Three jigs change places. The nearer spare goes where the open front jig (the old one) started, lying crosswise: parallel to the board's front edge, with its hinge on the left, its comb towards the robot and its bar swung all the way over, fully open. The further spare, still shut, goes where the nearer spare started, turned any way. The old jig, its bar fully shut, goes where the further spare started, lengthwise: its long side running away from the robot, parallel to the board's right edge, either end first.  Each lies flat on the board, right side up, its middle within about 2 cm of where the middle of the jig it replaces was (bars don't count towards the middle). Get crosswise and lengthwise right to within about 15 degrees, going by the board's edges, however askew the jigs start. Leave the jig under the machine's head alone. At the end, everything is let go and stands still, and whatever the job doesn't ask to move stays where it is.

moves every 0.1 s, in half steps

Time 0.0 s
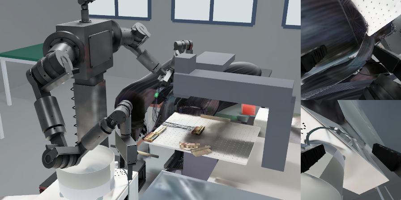C520 R476697563499600499538499408096e419674558 L569680816500600500411500455096e537667851

R507464526502502496500
R513428552505504491500
R521422563504502488500
R524426567504502488500
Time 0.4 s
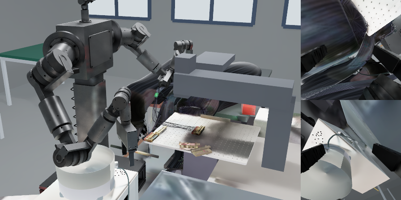C520 R478683574504600501536500407096e430672563 L569680816500600500411500455096e537667851

R532440577506498488500e566478525
R542452587506494488500e562480528
R546474589506490489500
R552492595506486489500
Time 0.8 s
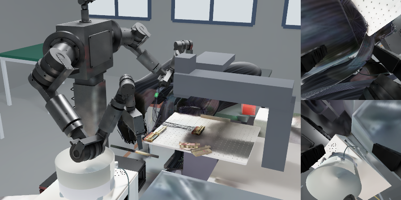C520 R488675593513599507541501409096e443669572 L569680816500600500411500455096e537667851

R552498599506486492500
R552500599507486490500e530496543
R554502600507484490500e526494536
R549502596505486491500
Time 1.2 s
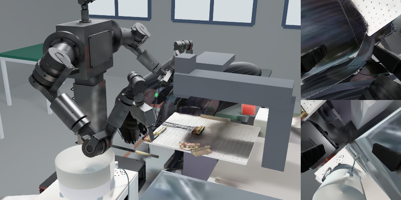C520 R500675615519597513551502414096e449669583 L569680816500600500411500455096e537667851

R551502597505486491500
R551502597506484492500
R552502599506484492500
R552502599506486489500
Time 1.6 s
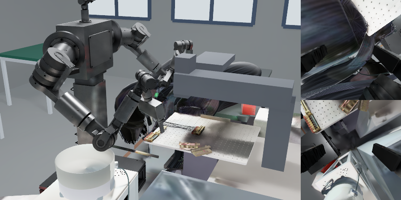C520 R512676636524595520560501420096e454668595 L569680816500600500411500455096e537667851

R550500598506486489500
R550502598506484492500
R550502598506484492500
R548502597505484491500
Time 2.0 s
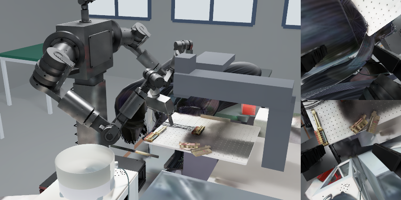C520 R523676658528592527569500428096e458666605 L569680816500600500411500455096e537667851

R527500557503492495500
R504500513
hold
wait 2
R484520530499494502500
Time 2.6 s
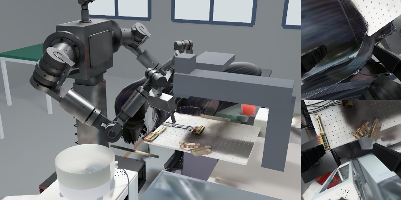C520 R525677663529591529571500430096e458666609 L569680816500600500411500455096e537667851

R469540560496490503500
R463546566495490504500
R462546568495490504500
R464544569495490504500
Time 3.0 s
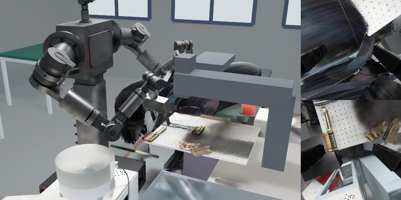C520 R517687677524593528576500435096e454669617 L569680816500600500411500455096e537667851

R463546571495490504500
R462546568496490503500
R462546568496490503500
R462546568495490504500
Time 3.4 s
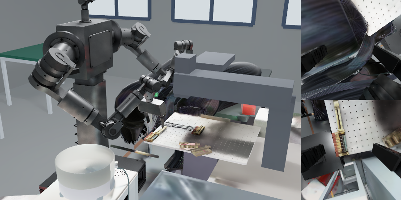C520 R510696691520594526580499440096e450671624 L569680816500600500411500455096e537667851

R462544568495490504500
R477526540498494504500
R494506508
hold
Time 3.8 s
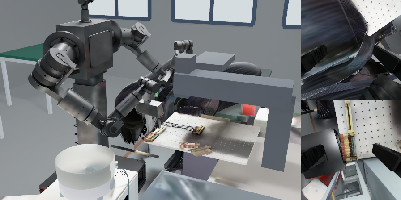C520 R506701699517595526583500444096e448672629 L569680816500600500411500455096e537667851

hold
hold
R501526507485494508480
R501552512468488517480
R502556514465486520493
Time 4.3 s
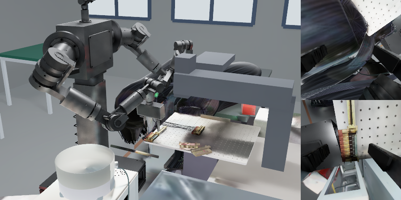C520 R506708700509599514585500448079e452667634 L569680816500600500411500455096e537667851

R503554515467486519500
R502548510481492510500
R500538504
R498532499
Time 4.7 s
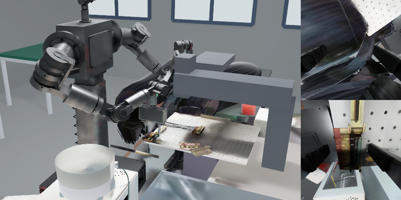C520 R506718702501600500588499453077e455660643 L569680816500600500411500455096e537667851

R498524499
R500512500499500502463
R500502500499500502463
R500498500500500500487
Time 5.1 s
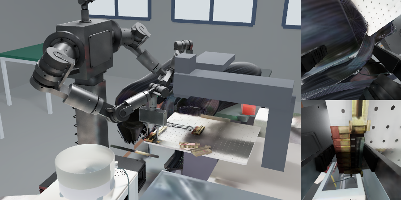C520 R506721702500600500588500453053e455661643 L569680816500600500411500455096e537667851

R500500500500500500488
R500500500500500500488
R500500500500500500488
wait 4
R502472501500510500490
R504442502500522500490
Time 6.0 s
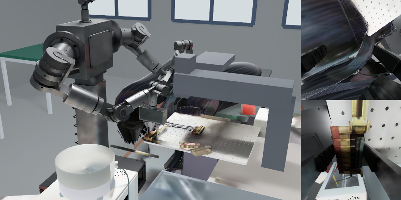C520 R506717702500600499585500448053e455660644 L569680816500600500411500455096e537667851

R511456506501546498490
R514482507501566498490
R510494507502570501490
R510498507502572501490
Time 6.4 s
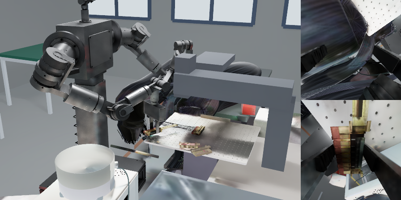C520 R509713703500600500550500413053e455658647 L569680816500600500411500455096e537667851

R510500507500572500490
R510500507500570500490
R508500506500570500490e502490510
R508498506500570500490e503490508
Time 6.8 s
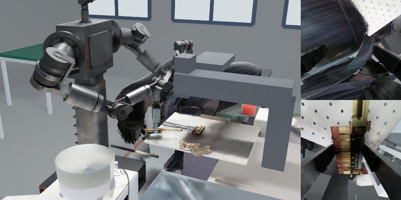C520 R511713704500600500496500400053e454656651 L569680816500600500411500455096e537667851

R509498505500570500490
R506500505502572501490
R505500507500570500490
R505500507500570500490
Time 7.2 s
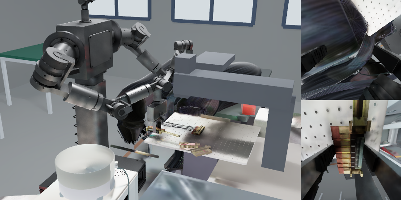C520 R513713705500600500443500418053e453654655 L569680816500600500411500455096e537667851

R503500508500570500490
R503500508500570500490
R503498508502572501490e504492505
R503500508502570501490e506492501
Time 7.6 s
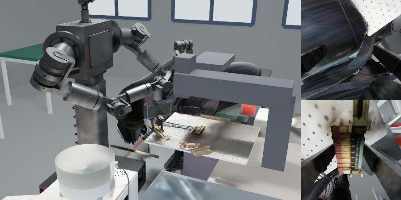C520 R513713707500600500411500455053e453653657 L569680816500600500411500455096e537667851

R505500507498570499490
R503500511500572500490
R502502513502570501490
R501504512500570500490
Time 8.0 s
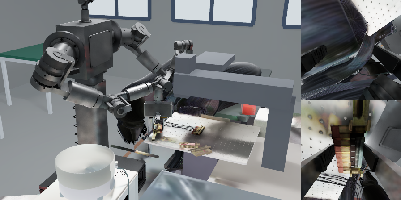C520 R514713709500600500400500510053e452651660 L569680816500600500411500455096e537667851

R499520511500560500490
R500540509500548500490e505500496
R500536504500524500490e508502489
R502528496
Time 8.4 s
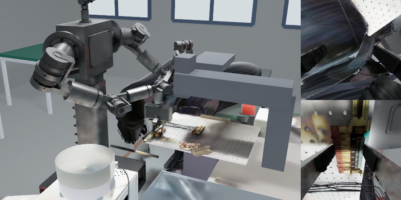C520 R514719711500600500410500543053e452650660 L569680816500600500411500455096e537667851

R499514497499500502522
R498504499499500502522
R502500501500500500508
hold
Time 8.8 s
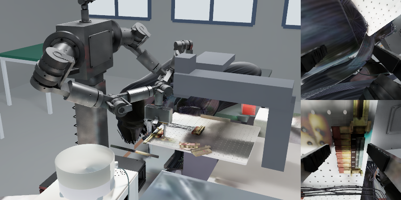C520 R515721710500600500410500543074e453650660 L569680816500600500411500455096e537667851

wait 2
R500466500
R500432500
R502458501
R502492501
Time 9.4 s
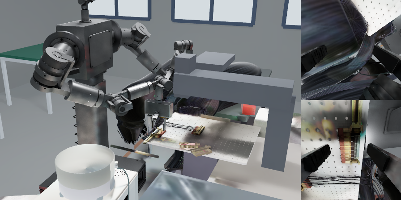C520 R514712710500600500410500543074e453649660 L569680816500600500411500455096e537667851

hold
hold
R503500499501498498500e499502497
R513498496504494497500e504506488
R525496491507490495500e512508477
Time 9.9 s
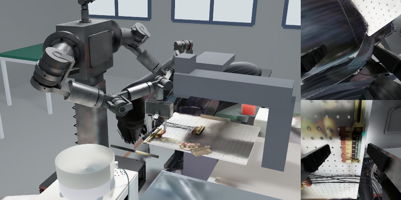C520 R516712710501600502408500540074e454650658 L569680816500600500411500455096e537667851

R534492486509484491500e516514465
R541490481510478489500e520514457
R548486478509472487500e523516447
R547484475511466483500e524518436
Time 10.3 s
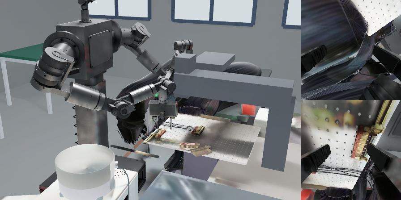C520 R524710707507599510403504525074e458652650 L569680816500600500411500455096e537667851

R542482472511462483500e523522426
R535484468511456483500e524520420
R525484470512452481500e520518414
R509486469509450482500e519516408
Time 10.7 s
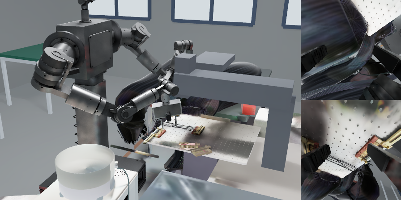C520 R531705701515596526402518488074e463657631 L569680816500600500411500455096e537667851

R494492468507448483500e516512405
R481496467506446485500e511510404
R464502465506444488500e505508403
R450508465507446490500e501508403
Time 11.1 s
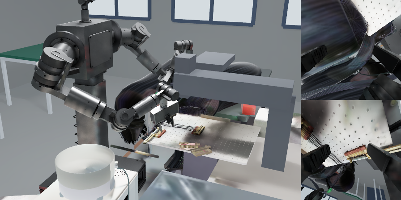C520 R525704695511592538419530450074e465659610 L569680816500600500411500455096e537667851

R438510463506448492500e497504406
R432512462507452495500e494502411
R427514462508456497500e491500418
R425514463507460499500e489498426
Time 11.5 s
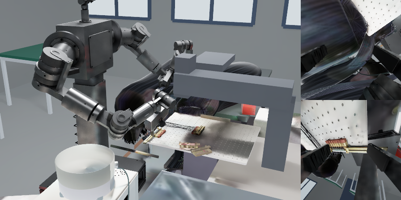C520 R512706689501589545440536429074e464659593 L569680816500600500411500455096e537667851

R428512465506464501500e489496435
R433510468507470504500e488494444
R443506475507476504500e490496454
R460504481504484502500e492498469
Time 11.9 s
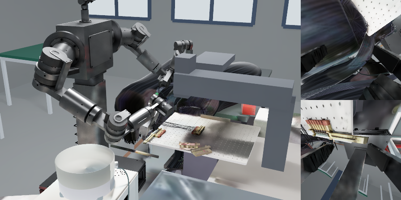C520 R497708682487586549458540419074e462658581 L569680816500600500411500455096e537667851

R476504490502490501500e496498482
R488502496e497500492
R496502498
hold
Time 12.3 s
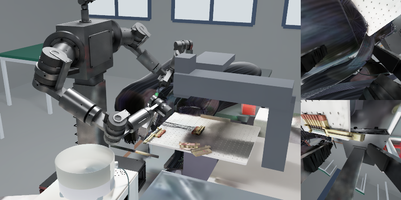C520 R495708681486586549460540418074e462658579 L569680816500600500411500455096e537667851

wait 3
R496518498515500492495
R497538496528500485495
R495542493515500492494e432556492
R496538495502500501495e458544521
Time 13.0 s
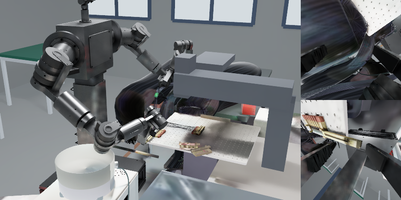C520 R495715681491580559464553423068e451667575 L569680816500600500411500455096e537667851

R498526504
R496518503
R505508516e489520530
R514502530e496520547
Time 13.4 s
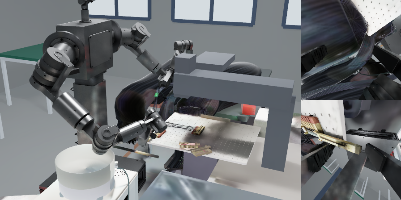C520 R495718682491580559464552423067e448670580 L569680816500600500411500455096e537667851

R507486526
R502474510501502498500
R505456507498504495500
R507438513497504492500
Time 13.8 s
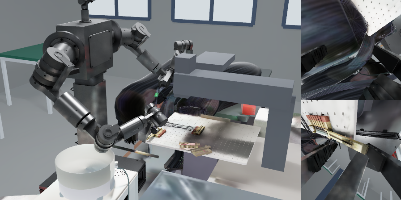C520 R497711686494581559463553423067e450670584 L569680816500600500411500455096e537667851

R514436521492510485500e518490521
R517440527486516479500e524490533
R520448535480516478495
R524456537473514479495
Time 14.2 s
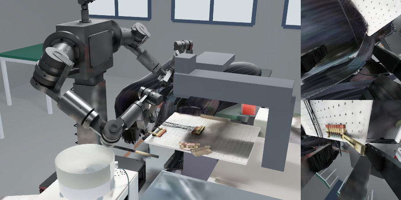C520 R500701690510587549462549422064e456667589 L569680816500600500411500455096e537667851

R523462543470508480491
R524468549465502480491e541470616
R526478550465500480491e525474626
R521482554471498483491
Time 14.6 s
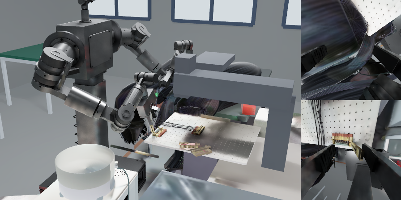C520 R507694701528594522465531411051e466658614 L569680816500600500411500455096e537667851

R522490545472496485491
R522494541472494488491e501476593
R516500533477492488491e486492583
R507506533480490490491
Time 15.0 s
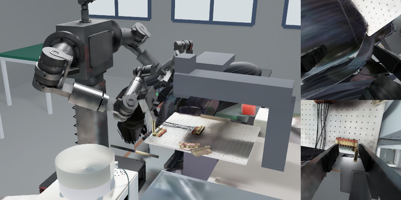C520 R511694708536593505472516405038e467653632 L569680816500600500411500455096e537667851

R508510529482488491492
R508510529487488491495e479506545
R511514531493488492500e468520540
R508520536497488494500
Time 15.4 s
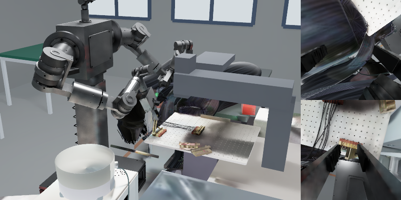C520 R514696715542591500482509402033e463654640 L569680816500600500411500455096e537667851

R509522530497484492509
R511522526498480490510e474528507
R511524513500480487519e464544490
R508528506503478486516
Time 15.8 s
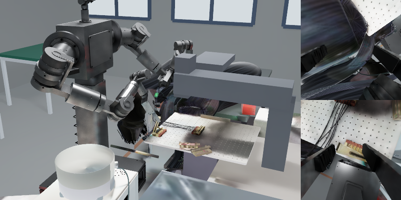C520 R517701720550586507498510400056e458659640 L569680816500600500411500455096e537667851

R507528499503480490517
R506528497501484494513e468538483
R508528497500490496512e461538498
R504530502500492500509
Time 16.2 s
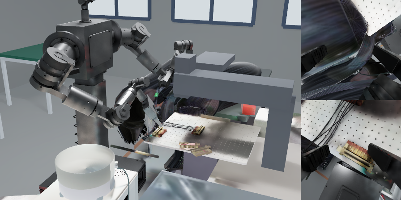C520 R519707720553583514510511401079e453666636 L569680816500600500411500455096e537667851

R504530505
R505530507e473518513
R497528505e465522516
R487528507
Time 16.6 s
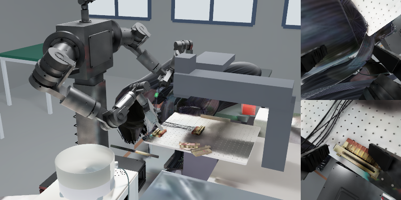C520 R519713721553583514511510401080e449669637 L569680816500600500411500455096e537667851

R487518507
R487508507
R487502507e476512512
R486500506e472514515
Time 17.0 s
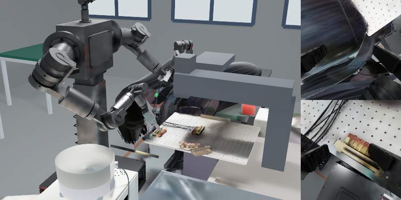C520 R517715722553583514511510401080e445671639 L569680816500600500411500455096e537667851

R488500505
R496500503
hold
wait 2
R500474496497482501500
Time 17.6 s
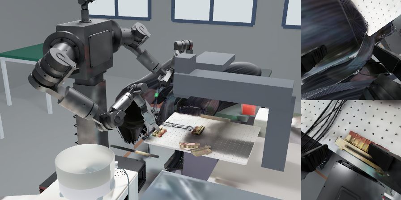C520 R516715722553584514511510401080e444671640 L569680816500600500411500455096e537667851

R501450489495464502500
R505464478490446502500
R505486473487432502500
R507496470487430502500
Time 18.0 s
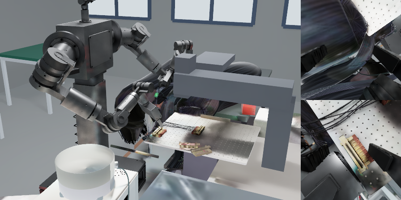C520 R515708719539587531557504418080e454668627 L569680816500600500411500455096e537667851

R507498470487430502500
R507500470488430505500
R507500470488428505500e532474478
R506498480493462501500e511490497
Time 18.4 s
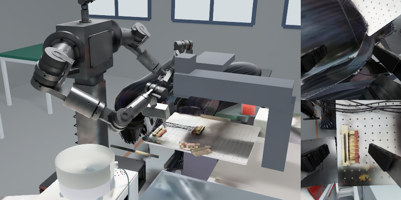C520 R516708713519591538590500456080e461663619 L569680816500600500411500455096e537667851

hold
hold
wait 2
R500532500
R502564501500502500500
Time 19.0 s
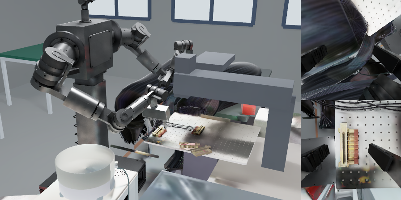C520 R516710713519590538590500456080e461664618 L569680816500600500411500455096e537667851

R498560499
R498546499e472524510
R500524500500502500460e481516510
R496504503502502501461
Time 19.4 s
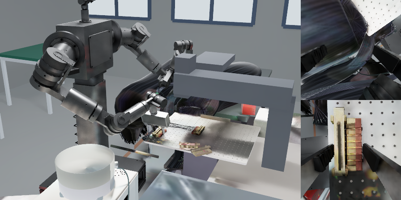C520 R516720713519591538589500455054e456668620 L569680816500600500411500455096e537667851

R500500500500500500485
R500500500500500500489
R500500500500500500489
R500500500500500500489
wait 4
R513482498
R524464497
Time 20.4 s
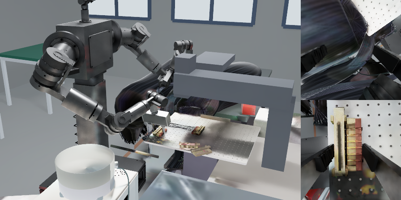C520 R518718712519591538589500455052e458666620 L569680816500600500411500455096e537667851

R541476494
R552494491500498500490
R555498490
R555498490
